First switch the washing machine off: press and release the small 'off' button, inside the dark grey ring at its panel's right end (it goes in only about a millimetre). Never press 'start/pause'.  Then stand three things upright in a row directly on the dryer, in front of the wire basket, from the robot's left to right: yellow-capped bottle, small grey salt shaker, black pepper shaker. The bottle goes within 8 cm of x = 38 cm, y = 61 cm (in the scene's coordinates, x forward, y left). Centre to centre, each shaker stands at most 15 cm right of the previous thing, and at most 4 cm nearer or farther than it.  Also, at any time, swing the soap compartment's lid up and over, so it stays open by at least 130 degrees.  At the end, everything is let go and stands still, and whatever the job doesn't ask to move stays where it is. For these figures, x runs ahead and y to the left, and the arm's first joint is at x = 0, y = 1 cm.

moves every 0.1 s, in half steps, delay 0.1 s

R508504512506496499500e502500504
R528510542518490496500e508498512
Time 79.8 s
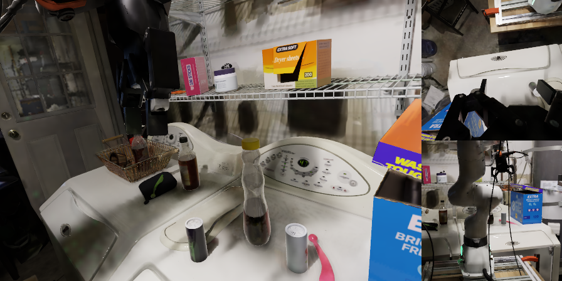C518 R478522319491597476443515581089e371451298

R560518586537478489500e518494522
R596520620553470481500e528492535
R628514635564466471500e538490545
R654504627567468461500e547490547
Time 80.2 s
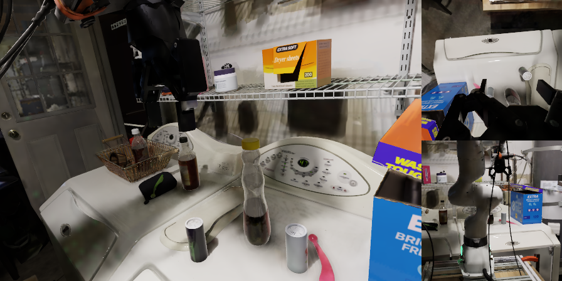C518 R484523330497600490437506577089e372450299

R668490603560476453500e551492545
R665480569551484451500e550494540
R643476539538490456500e544496532
R603478518525496466500e534498522
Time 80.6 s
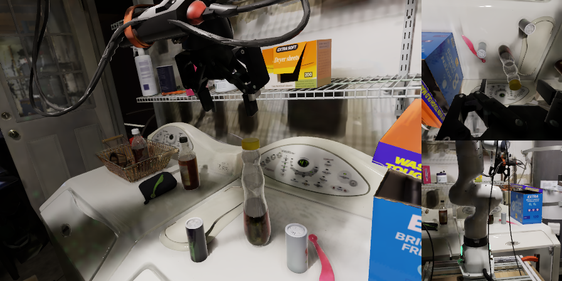C518 R509523348520594527426496568089e379449305

R563482507512498479500e520498513
R532486505507498488500
R516488505503498492500
R512492504502498494500
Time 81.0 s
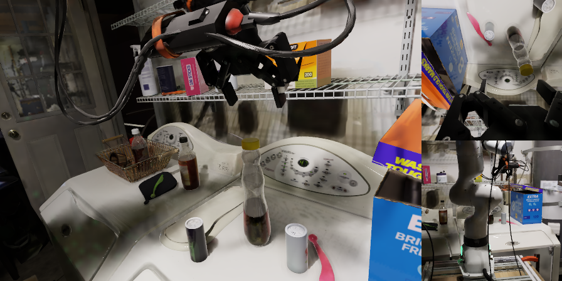C518 R519521349529589534426499567089e382449307

R510494503
R509494502
R507496501
R504498501
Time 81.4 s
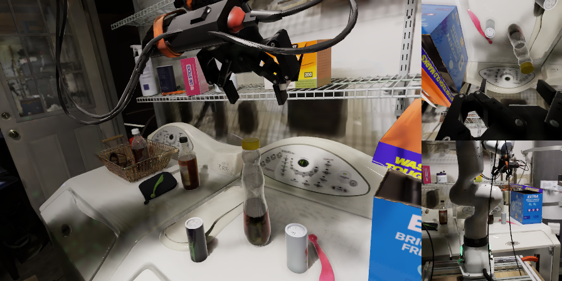C518 R519520350531589535425500567089e382449308

hold
hold
hold
hold
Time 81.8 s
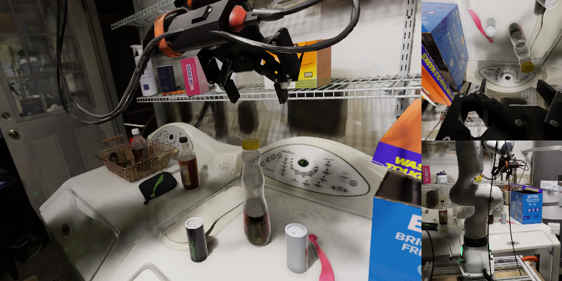C518 R520520350531588535425500566089e383449308

R509502502e509500502
R527508511e531500506
R557516522502502501500e561502513
R588530537e598506521
R619550553500504503500e635514533
R643570570499504504500e662528544
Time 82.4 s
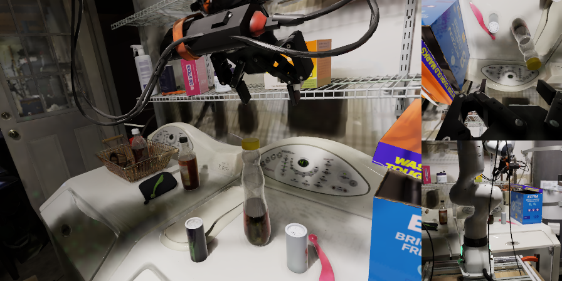C518 R527522352532588535426500567089e390449310

R659592586498506506500e681546554
R665612595499508507500e691566562
R664628599498508506500e687584569
R655640597498508503500e676600574
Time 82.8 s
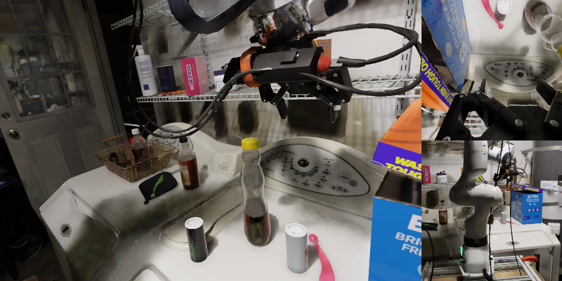C518 R547535363531589534426499568089e412455316

R640642593496508502500e658610574
R623636587496508502500e635614571
R600622577496508502500e609608566
R577596564497506500500e582592555
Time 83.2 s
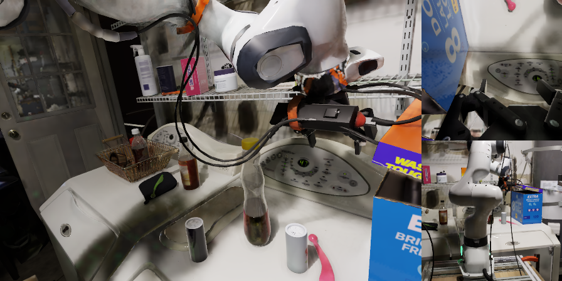C518 R565558375530589533428499569089e434468325

R555564546496506499500e552568541
R535528530496506499500e529540528
R520504516
R511490509
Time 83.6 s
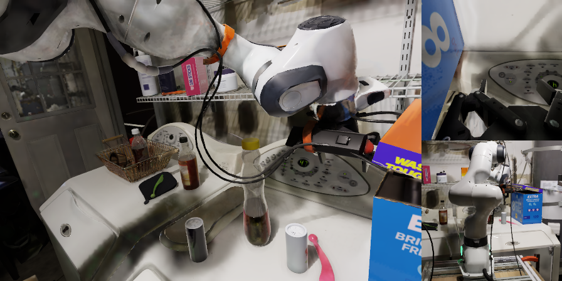C518 R572569382530590533428498570089e444478330

R503490505
R498494503
R496498502
R493500502
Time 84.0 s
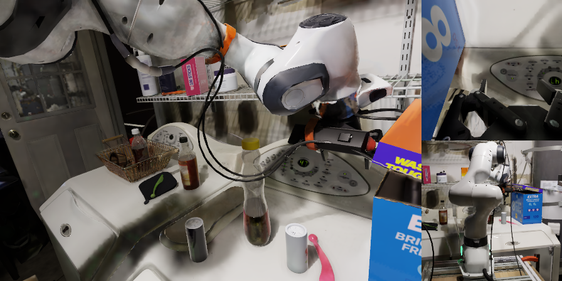C518 R574568382531589533429499571089e444479330

R494500501
R496500499
R497500498
R498500496
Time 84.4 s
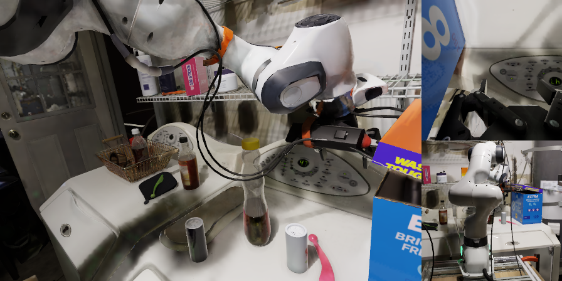C518 R574568383532590530430501571089e444479331

R498500496
hold
hold
hold
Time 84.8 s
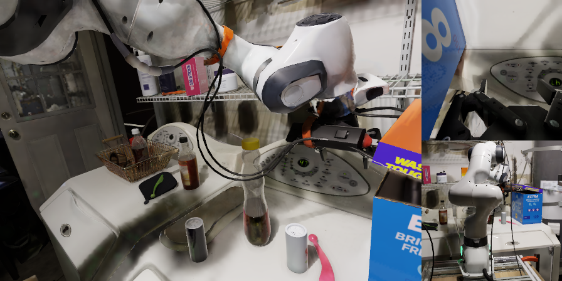C518 R573568382531590530430500571089e444479331

R505514507503498500460
R513530513503498500460
R519546518503498500460
R527554521503498500460
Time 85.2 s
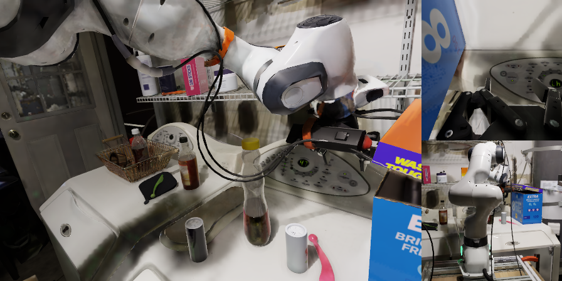C518 R573570383530590530430500571071e444480332

R531558525502500497460
R536556526502500497460
R537554527504500495460
R539548528504500495466
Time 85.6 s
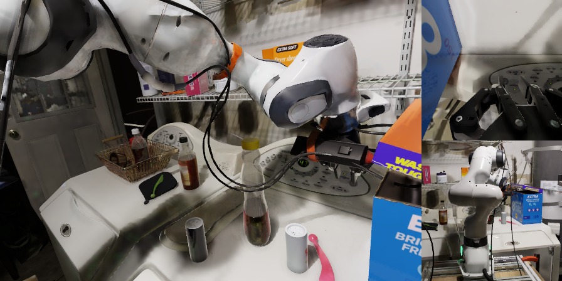C518 R576578384529591529429499571029e448486333

R533536526504500495476
R531528525504502495487
R528522522504502495500
R527518521504502495500
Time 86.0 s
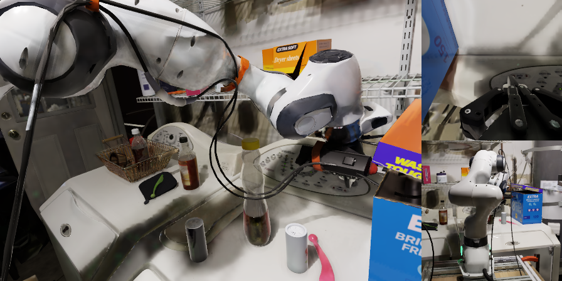C518 R579584387529591530429499571000e451492335

R522514517504500495500
R519512518
R518510516
R516508518
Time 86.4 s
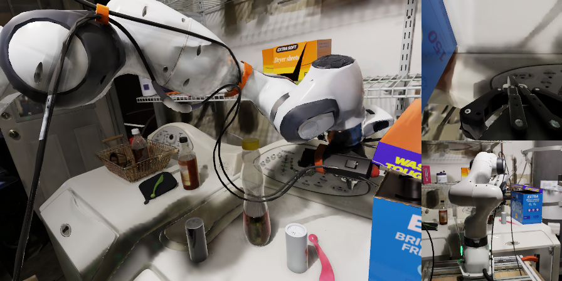C518 R581586388529591530429500571000e453495336

R516508518
R516508518
R515510517
R512508514
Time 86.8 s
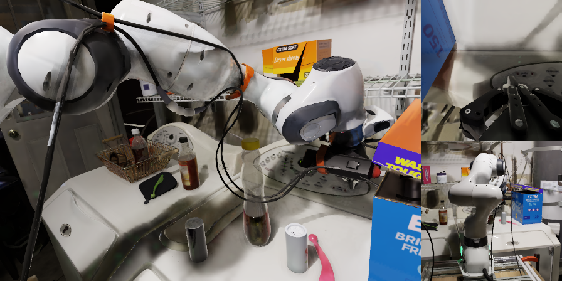C518 R582587390530590530429500570000e454497336

R507506511
R505504509
R504504508
R504504508
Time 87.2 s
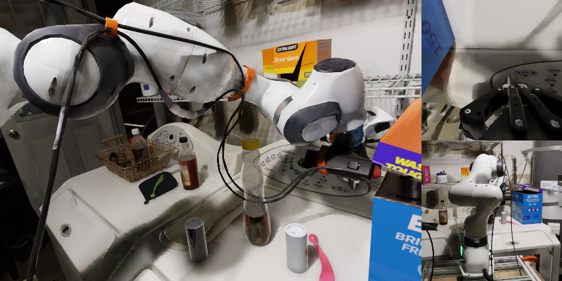C518 R583587390530590530429500570000e454499336

R505504507
R503502505
R503502505
R503502505
R503502505
R503502505
R503502505
R503502505
R485472490
R464442474
R436414467499494502500
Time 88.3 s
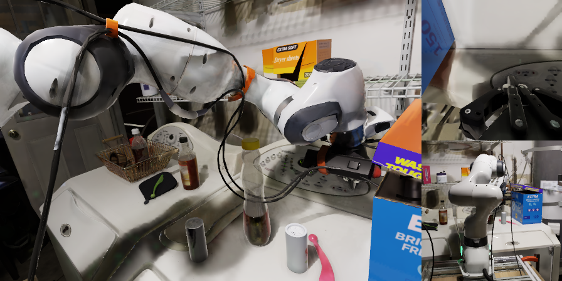C518 R583587390530590530429500571000e454498336

R407392462493488505500
R382386462489482507500
R391418467491482508500
R380424468491482508500
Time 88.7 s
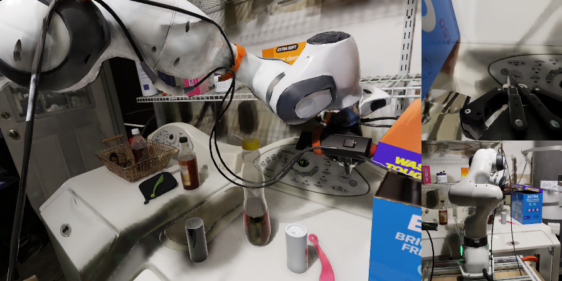C518 R579576389530591530428501569000e450489335

R372430468488480508500
R362422467487476510500
R357412468487476510500
R354404466488478508500
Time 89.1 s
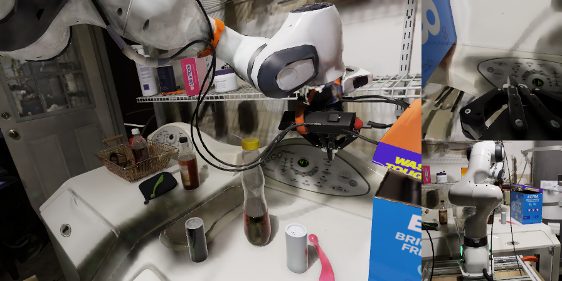C518 R566563388524593528422501562000e440476332

R352404464488478508500
R351408463488478508500
R350416460488474508514
R350424460485470509511
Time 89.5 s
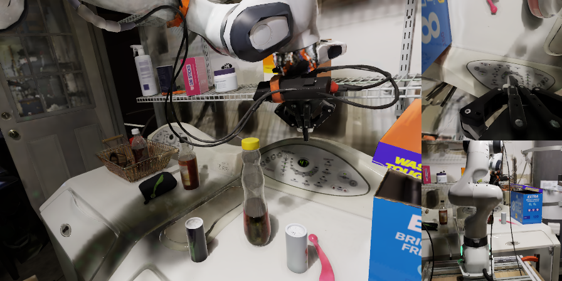C518 R551548387518595525416501555001e429465328

R355448454485468509540
R365468452485470509540
R385488452489476507540
R402502453492480507540
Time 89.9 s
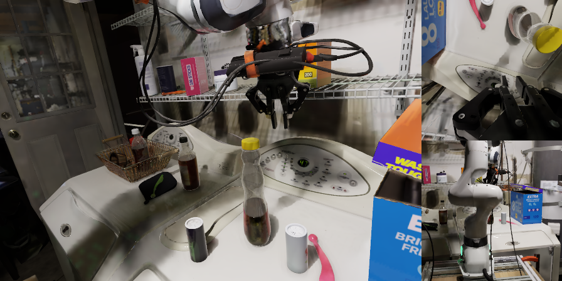C518 R535540384511597520410501544028e419458325

R415510456495484503540
R424510458495486503531
R431508461498488503522
R438506466499490502512
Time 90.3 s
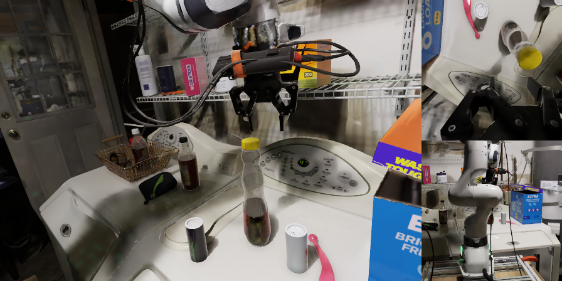C518 R527541380508598517408500539068e414455322

R442504470499490502500
R447502471499490502500
R450502470499490502500
R450502470500490500500
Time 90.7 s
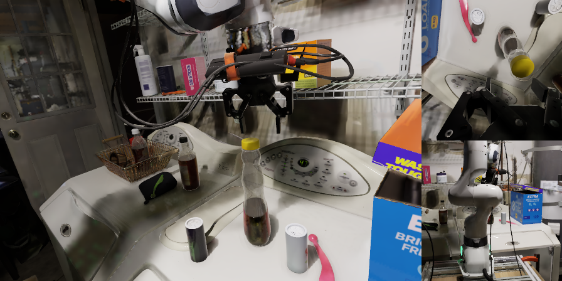C518 R524542378506598517407500537075e411454321

R453500473500492500500
R459500475500492500500
R465498477500494500500
R468498480500494500500
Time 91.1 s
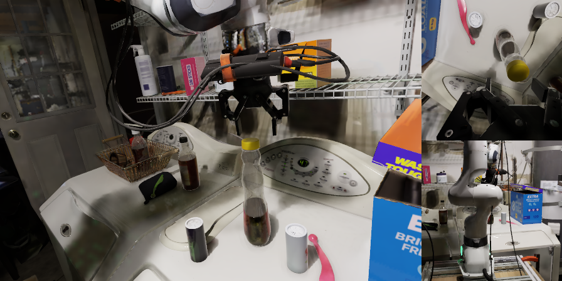C518 R521542377506599516407499536075e410454320

R469498481
R469498481
R471498482
R477500484
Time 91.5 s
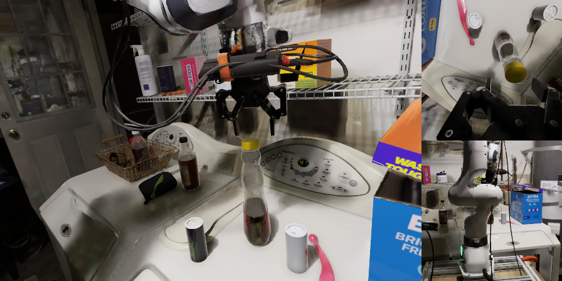C518 R520542376505599516406500534075e408453319

R486504489
R497506495
R503506500
R508504503
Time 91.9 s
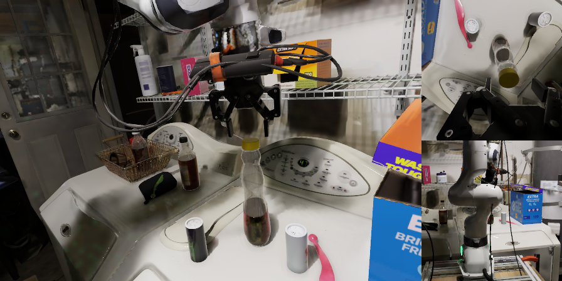C518 R516541374505599516406499533075e405452318

R508502506
R509500507
R509500507
R509500507
R508502506
R506502505
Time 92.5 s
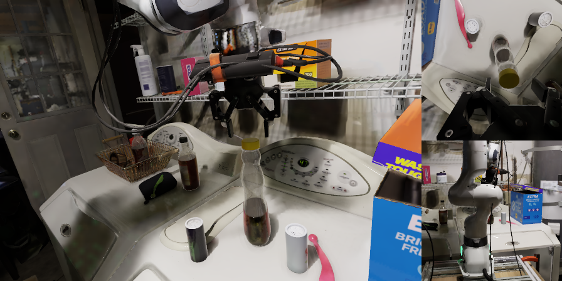C518 R517542374505599516406500533075e405452318

R506502505
R505502504
R503500505
R503500505
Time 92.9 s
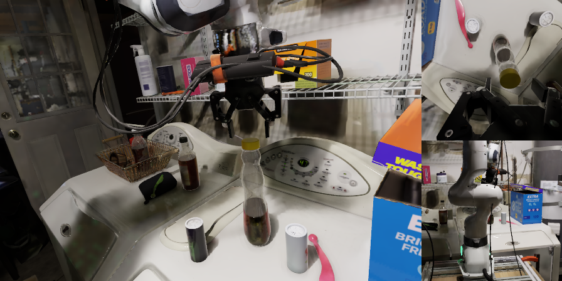C518 R517542374505599516406500533075e405452318

R502498504
hold
hold
hold
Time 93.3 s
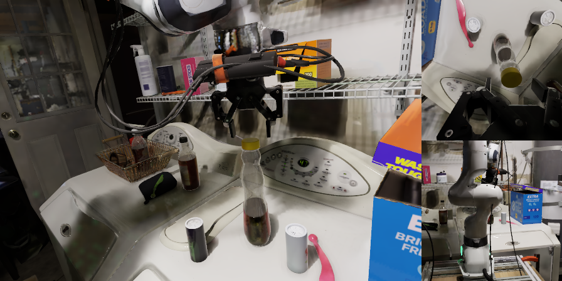C518 R518542375505599516406500533075e406452318

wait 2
R496520502
R498534503
R498546503
R499548502
R497544500
R496534499
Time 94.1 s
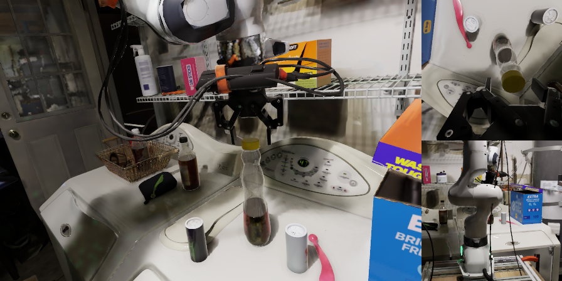C518 R518547376504599516406499534075e408453319

R494528498
R493524499
R493524499
R493524499
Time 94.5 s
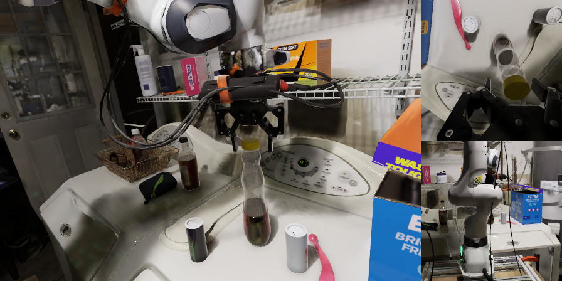C518 R518551376504599516406499534075e409453320

R493520499
R494514498
R494508498
R494506498
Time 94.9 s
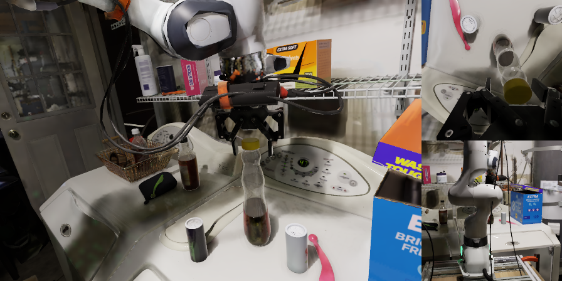C518 R518553376504599516406499534075e410454320

R494504498
R494504498
R492504497
R492502497
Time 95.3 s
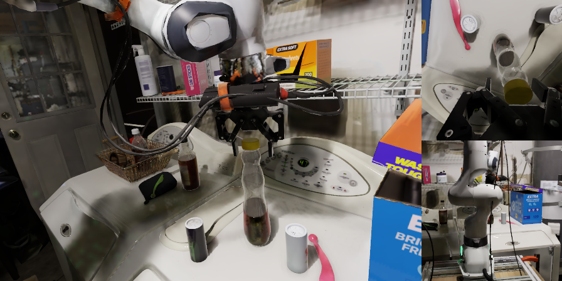C518 R518554376505599516406499534075e410454320

R494498498
R494496498
R495494496
R495494496
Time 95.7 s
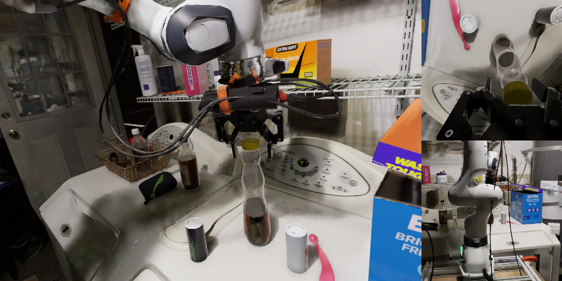C518 R518555376505599516406499533075e410454320

R497496498
hold
hold
hold
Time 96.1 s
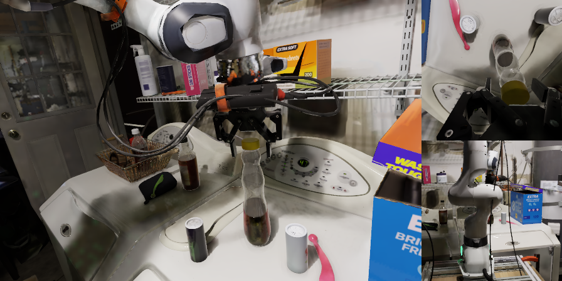C518 R517554376505598516406500533075e409453320

hold
hold
R503500500500500500460
R503500500500500500460
R503500500500500500460
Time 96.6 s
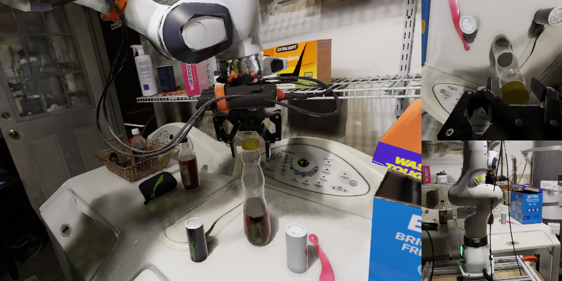C518 R517554376505599516406499533067e409453320

R502500501500500500460
R502500501500500500460
R502500501500500500460
R502500501500500500460
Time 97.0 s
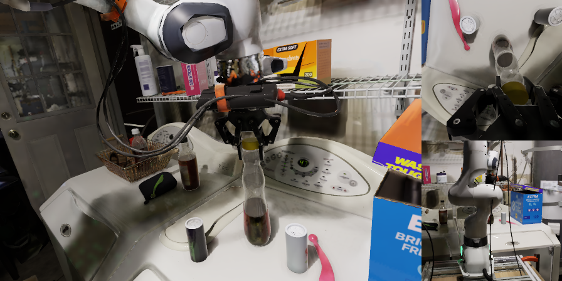C518 R517554376505599516406499533044e409453320

R502500501500500500460
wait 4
R502456501
R502412501
R502368501
R497336498
